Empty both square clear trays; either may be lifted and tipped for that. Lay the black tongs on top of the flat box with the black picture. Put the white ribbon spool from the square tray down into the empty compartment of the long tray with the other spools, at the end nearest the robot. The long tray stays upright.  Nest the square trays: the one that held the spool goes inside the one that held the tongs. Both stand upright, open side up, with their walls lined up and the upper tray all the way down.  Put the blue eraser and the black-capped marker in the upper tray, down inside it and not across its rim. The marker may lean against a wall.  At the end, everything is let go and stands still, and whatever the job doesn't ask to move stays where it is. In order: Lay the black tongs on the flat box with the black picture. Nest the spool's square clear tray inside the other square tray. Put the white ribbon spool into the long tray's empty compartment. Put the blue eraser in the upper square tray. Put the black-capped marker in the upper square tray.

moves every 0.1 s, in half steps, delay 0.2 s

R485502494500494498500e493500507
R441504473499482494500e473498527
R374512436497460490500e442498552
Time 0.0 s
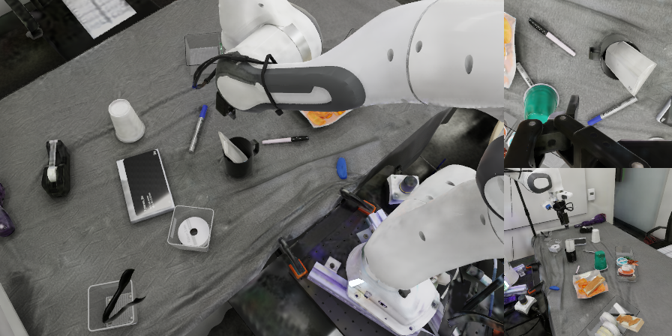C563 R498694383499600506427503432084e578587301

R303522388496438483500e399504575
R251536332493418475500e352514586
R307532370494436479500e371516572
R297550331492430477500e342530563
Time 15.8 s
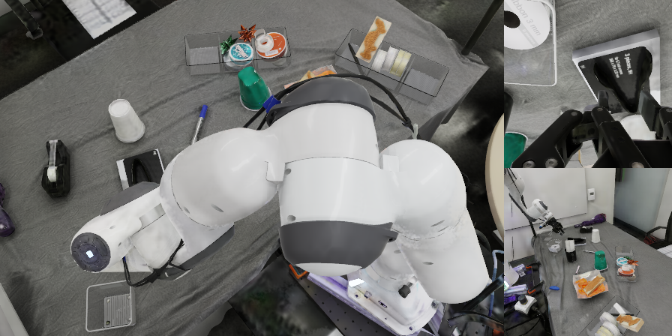C563 R440739339498583555400497502034e526604298

R585490455503508508500
R586490453501508508500
R588490451501508508500
R581490457501508508500
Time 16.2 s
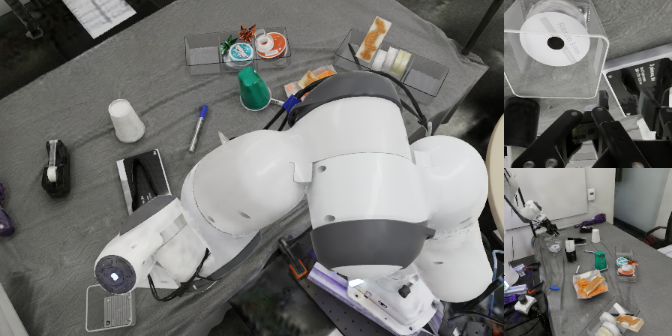C563 R450739331498582557400495505034e533599297

R583488455501508508500
R581486455501508508500
R577486456501508508500
R558488466499506508500
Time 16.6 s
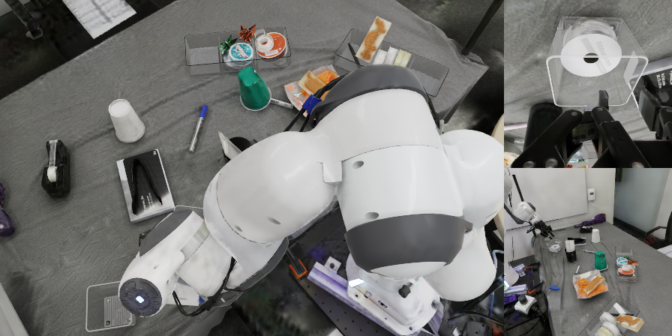C563 R461738324498581558401492508034e539596297

R549488471499506508500
R543490479499506508500
R538492480499504506500
R536492480499504506500
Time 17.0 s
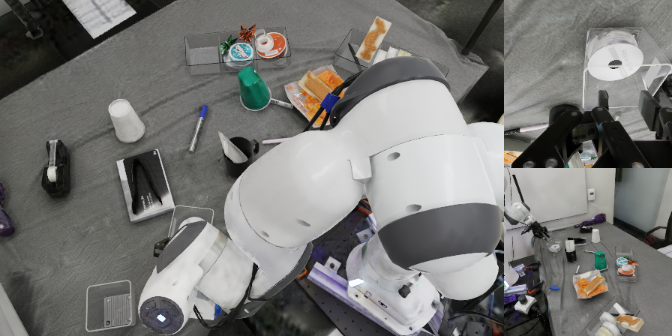C563 R467736320498581559401490510034e544593297

R530494483499504506500
R528494485499504506500
R524494486
R523496488
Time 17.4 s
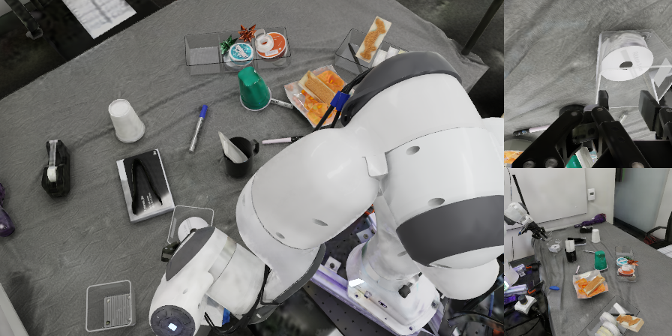C563 R471736317498581559401489511034e547592297

R521496488
R519496490
R515496492
R511498495
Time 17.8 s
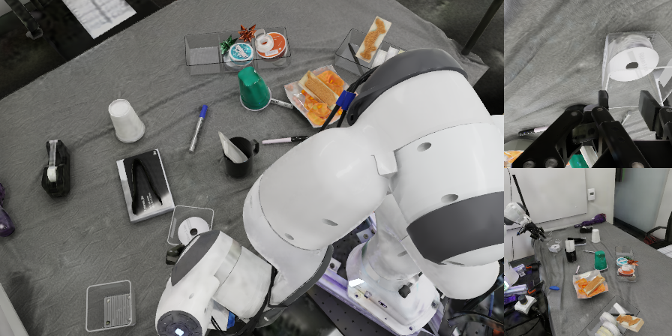C563 R474735316498581559401489512034e549591298

R506498497
R506500499
R506500499
R504500498
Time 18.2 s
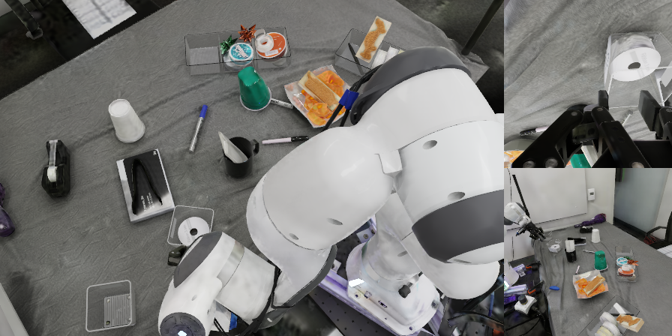C563 R475735315498581559401488512034e549591298

hold
hold
hold
hold
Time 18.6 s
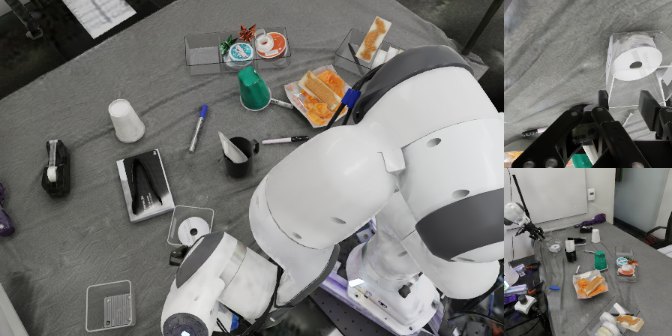C563 R475735315497581559402487512034e550591298

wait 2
R498524518
R498542532
R500548534
R500556536500504498500
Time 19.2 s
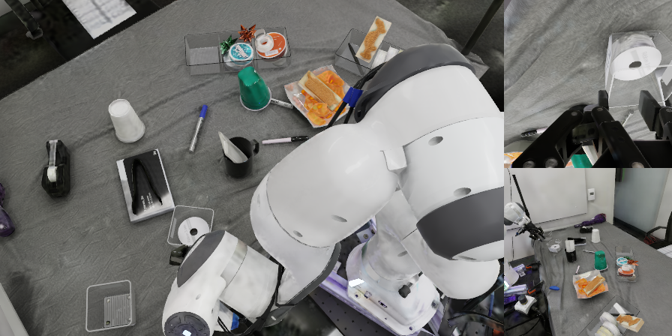C563 R475736317496581559402486512034e549591298

R498554534
R495552532
R491546527
R489540525
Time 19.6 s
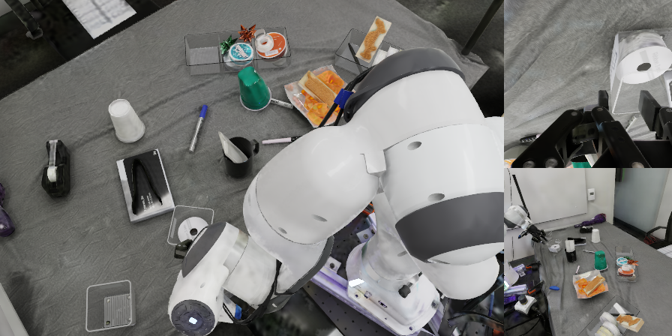C563 R477741321497581559402487513034e546592298

R488532521
R486528519
R484528518
R482528518
